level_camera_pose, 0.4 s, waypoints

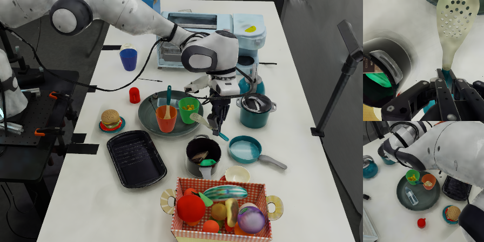R 128 913 924, -4 96 -26, 50 25 83, 12. Camera 975, 0 68 73, 100 -1 0
R532728481496596474550525583012

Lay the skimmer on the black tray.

R519714476496596471560525576000
